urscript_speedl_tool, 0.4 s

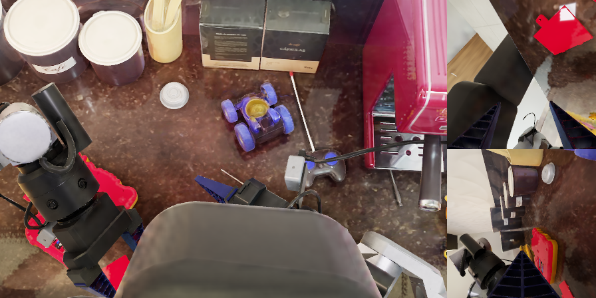R -34 800 242, -76 23 61, 18 97 -14, 0. L -136 834 90, 44 64 -63, 43 47 77, 74. Camera 931, 0 94 34, 100 0 0

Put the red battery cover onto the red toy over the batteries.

speedl(in_tool([0.000, 0.000, 0.000, 0.00, 0.00, 0.00]), a=5) # right
rq_move(255) # right
speedl(in_tool([0.057, -0.003, 0.044, -0.09, 0.58, -0.61]), a=5) # left
rq_move(71) # left
